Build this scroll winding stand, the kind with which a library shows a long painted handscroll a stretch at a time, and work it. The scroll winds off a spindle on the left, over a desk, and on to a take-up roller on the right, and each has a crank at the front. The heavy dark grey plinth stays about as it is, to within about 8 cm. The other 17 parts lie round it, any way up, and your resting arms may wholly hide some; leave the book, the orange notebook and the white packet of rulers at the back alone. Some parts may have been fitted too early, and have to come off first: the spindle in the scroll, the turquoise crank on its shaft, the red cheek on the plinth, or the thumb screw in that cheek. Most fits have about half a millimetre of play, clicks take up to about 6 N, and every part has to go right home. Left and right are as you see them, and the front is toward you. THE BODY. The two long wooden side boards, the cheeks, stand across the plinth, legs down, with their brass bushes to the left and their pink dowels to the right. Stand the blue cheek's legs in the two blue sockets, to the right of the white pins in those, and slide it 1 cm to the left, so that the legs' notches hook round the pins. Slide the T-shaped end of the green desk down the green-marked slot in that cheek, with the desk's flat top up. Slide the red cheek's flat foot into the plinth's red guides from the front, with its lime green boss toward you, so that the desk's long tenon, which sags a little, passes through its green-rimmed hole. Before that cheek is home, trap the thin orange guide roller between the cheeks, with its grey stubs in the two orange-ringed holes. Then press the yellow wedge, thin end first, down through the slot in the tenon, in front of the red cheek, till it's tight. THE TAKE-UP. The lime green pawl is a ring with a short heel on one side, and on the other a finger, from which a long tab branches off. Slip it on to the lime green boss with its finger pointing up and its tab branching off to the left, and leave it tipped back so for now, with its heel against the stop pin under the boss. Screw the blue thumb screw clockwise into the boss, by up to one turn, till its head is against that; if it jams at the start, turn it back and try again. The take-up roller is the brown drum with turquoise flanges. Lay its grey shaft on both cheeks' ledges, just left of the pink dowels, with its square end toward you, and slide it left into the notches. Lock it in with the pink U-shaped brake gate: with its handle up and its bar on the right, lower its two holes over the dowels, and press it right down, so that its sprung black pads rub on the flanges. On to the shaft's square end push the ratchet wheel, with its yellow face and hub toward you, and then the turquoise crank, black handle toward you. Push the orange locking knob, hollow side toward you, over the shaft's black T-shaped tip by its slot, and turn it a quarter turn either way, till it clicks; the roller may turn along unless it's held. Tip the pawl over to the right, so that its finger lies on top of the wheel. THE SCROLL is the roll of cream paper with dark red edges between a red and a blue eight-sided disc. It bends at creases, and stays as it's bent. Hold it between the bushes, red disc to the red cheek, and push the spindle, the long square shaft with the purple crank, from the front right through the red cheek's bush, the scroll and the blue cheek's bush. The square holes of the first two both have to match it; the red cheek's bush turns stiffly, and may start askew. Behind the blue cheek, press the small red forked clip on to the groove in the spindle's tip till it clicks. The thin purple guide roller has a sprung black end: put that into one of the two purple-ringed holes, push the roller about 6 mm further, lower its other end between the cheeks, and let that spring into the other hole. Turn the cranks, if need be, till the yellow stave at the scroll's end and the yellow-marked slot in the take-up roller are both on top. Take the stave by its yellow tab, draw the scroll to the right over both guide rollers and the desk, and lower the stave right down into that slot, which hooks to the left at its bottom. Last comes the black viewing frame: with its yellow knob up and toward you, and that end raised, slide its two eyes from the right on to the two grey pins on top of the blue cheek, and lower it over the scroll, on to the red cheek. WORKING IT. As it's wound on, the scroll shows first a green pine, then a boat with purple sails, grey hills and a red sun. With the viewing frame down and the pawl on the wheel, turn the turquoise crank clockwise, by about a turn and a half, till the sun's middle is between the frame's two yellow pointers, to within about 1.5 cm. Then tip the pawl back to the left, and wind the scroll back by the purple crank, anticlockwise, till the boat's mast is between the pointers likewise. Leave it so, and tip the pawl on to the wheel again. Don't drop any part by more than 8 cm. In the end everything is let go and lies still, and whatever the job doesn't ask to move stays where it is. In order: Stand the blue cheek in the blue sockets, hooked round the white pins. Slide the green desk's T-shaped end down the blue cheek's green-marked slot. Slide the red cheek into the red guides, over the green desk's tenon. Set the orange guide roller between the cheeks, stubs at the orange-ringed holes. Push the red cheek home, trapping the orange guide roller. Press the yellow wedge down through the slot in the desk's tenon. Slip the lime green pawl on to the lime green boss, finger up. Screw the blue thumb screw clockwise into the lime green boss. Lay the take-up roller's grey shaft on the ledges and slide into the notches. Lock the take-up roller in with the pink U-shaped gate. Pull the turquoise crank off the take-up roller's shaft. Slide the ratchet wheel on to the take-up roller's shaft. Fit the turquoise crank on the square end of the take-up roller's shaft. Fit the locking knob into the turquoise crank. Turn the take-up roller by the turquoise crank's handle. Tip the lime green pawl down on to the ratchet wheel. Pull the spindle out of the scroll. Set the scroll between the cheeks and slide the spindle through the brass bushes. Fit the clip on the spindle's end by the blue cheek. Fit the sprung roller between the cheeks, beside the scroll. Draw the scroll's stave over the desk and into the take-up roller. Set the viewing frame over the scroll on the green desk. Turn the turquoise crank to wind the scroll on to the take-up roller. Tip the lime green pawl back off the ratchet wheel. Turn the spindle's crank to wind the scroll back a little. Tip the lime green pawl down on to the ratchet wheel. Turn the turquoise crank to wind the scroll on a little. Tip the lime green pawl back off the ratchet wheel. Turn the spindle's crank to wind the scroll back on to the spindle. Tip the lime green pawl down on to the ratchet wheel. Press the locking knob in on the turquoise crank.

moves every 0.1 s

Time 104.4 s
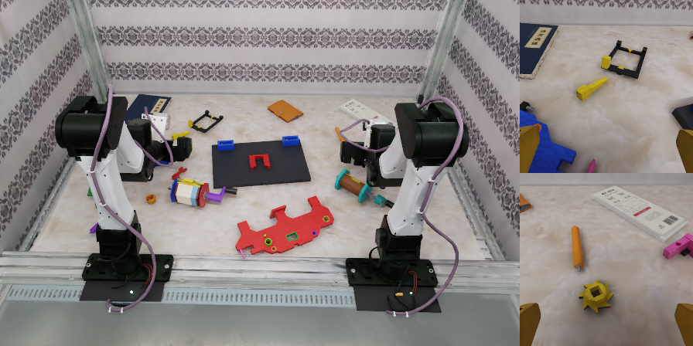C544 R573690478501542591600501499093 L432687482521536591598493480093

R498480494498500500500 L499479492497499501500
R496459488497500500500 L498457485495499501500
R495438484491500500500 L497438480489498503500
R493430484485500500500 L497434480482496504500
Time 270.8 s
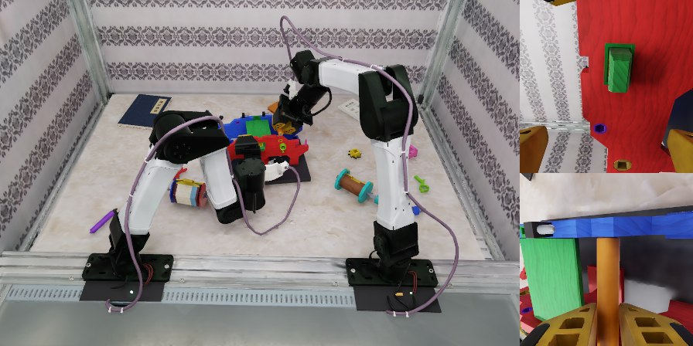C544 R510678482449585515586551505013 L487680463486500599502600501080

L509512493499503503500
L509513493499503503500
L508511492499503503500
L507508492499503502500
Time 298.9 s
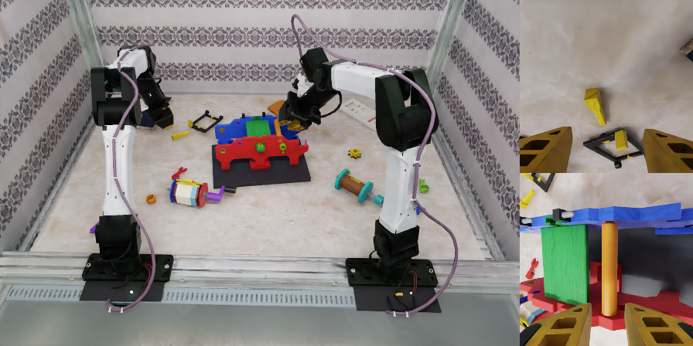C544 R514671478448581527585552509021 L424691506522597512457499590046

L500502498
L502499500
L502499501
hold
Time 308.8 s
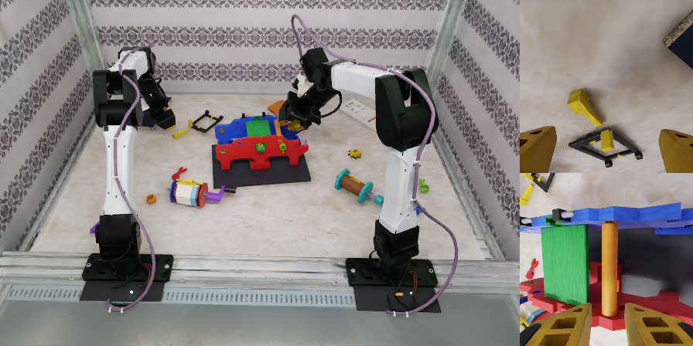C544 R514671478448581527585552509021 L425693512523596517458495590069

L500506504500499500500
L501508501499499500500
L501510499498499500500
L501512497497499500500
L501513495496499500500
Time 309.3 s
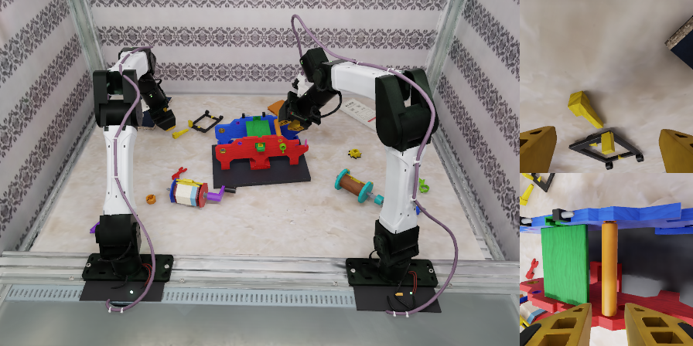C544 R514671478448581527585552509021 L425694511523596516458496590069

L501513494496500500500
L501511495496499500500
L500510496497499500500
L500508498
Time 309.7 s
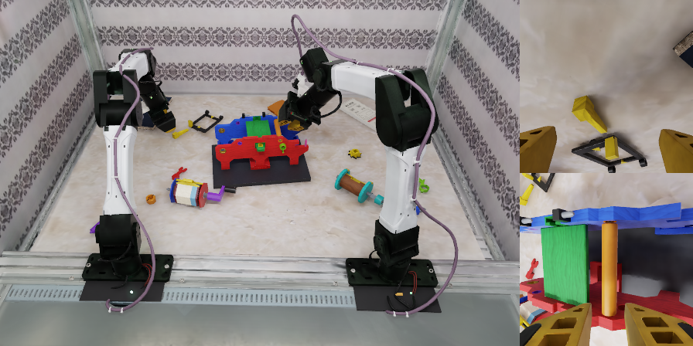C544 R514671478448581527585552509021 L425695510524596514458497591069

L500508498
L500507499
L500507499
L500507499
L500507499
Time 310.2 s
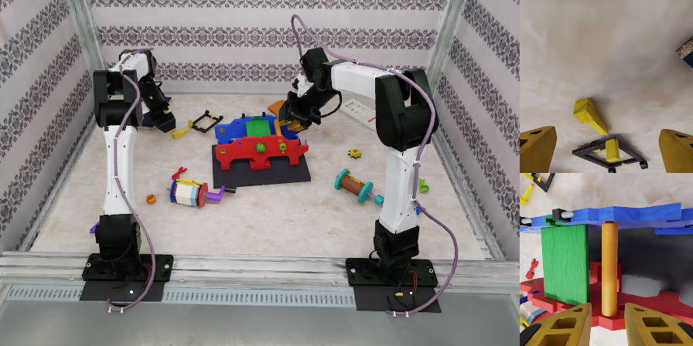C544 R514671478448581527585552509021 L425696510524596513457498590069

L500506499
L500504499
L500501500
hold
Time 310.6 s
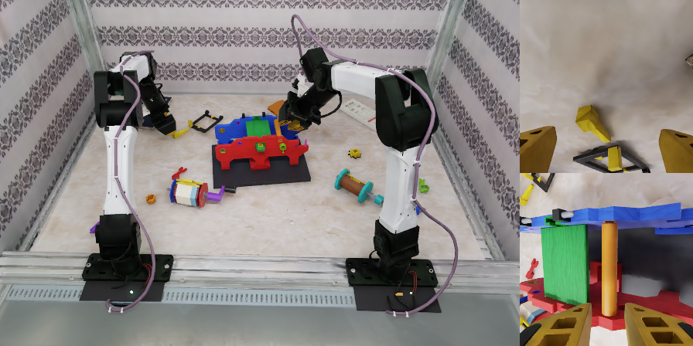C544 R514671478448581527585552509021 L425697509524596512457499590069

L500498502
L500498502
L500498501
L500498501
L500498501
L500498501
L500498501
L500498501
L500498501
hold
L500498501
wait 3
L503504505
L504509507502500500500
L506513509503500500500
L505513506
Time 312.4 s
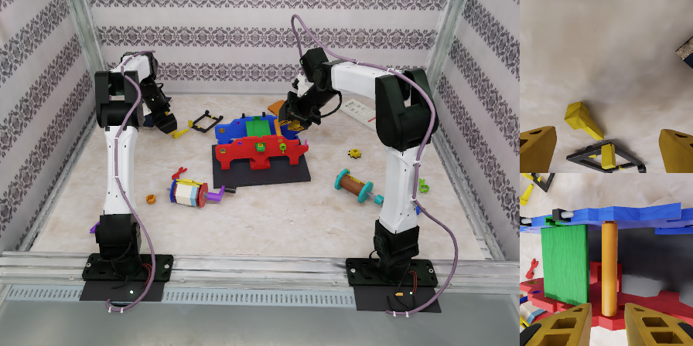C544 R514671478448581527585552509021 L425698512523596515457496590069

L505516502
L504518498
L504519497
L505520496497500500500
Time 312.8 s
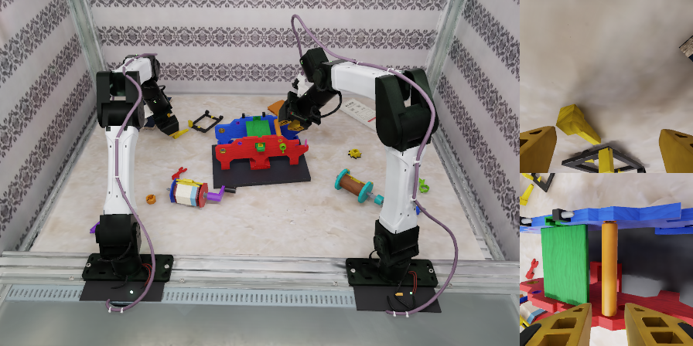C544 R514671478448581527585552509021 L426700513523596516457495590069

L503516494496500500500
L501514490495500500500
L501514490495500500500
L501514491495500500500
L501513492496500500500
L501513492496500500500
L501513492496500500500
L501513492496500500500
L501513492496500500500
L501513492496500500500
L501513492496500500500
L501513492496500500500
L501513492496500500500
L501513492496500500500
L501513492496500500500
L501513492496500500500
L501513492496500500500
L501513492496500500500
L501513492496500500500
L501513492496500500500
L501513492496500500500
L501513492496500500500
L501513492496500500500
L501513492496500500500
L501513492496500500500
L501513492495500500460
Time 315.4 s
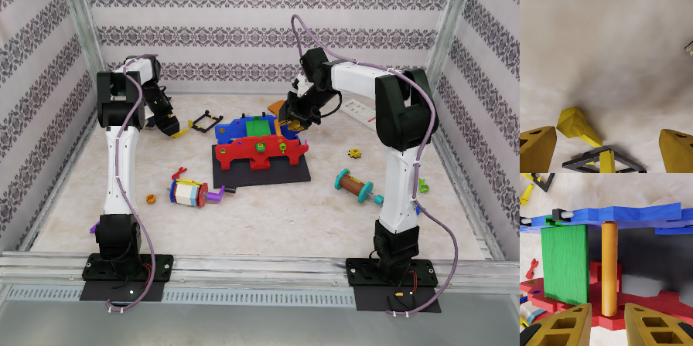C544 R514671478448581527585552509021 L427700512524596516457496590060

L501513492495500500460
L500513493496500500460
L498512495497500501469
L498512495497500501478
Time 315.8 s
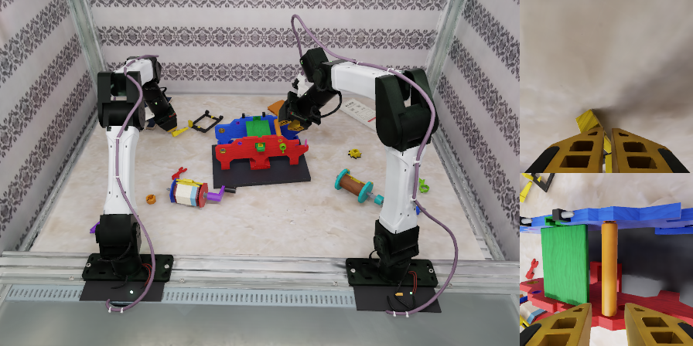C544 R514671478448581527585552509021 L427702511524596514457498590001

L498510497
L499503498
L500497500
L500496500
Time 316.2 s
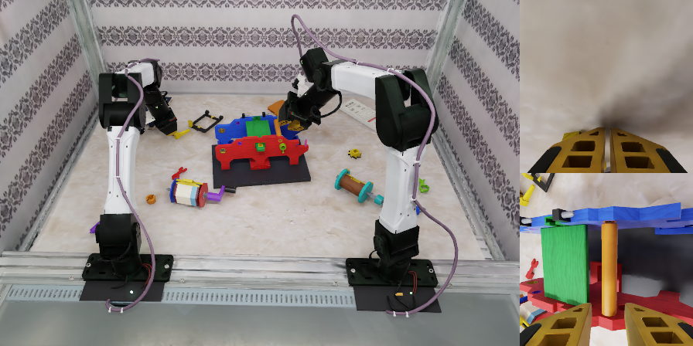C544 R514671478448581527585552509021 L427704511523597512457499590000

L500496500
L500496500
L500496500
L500496500
L500496500
L500497500
L500497500
L500497500
L501497500
L501497500
L500497500
L500497500
L500497500
L500497500
L500497500
L500497500
L500497500
L500497500
L500497500
L500498500
L500498501
L500498501
L500498501
L500498501
L500498501
L498491500
L497484499
L496478498
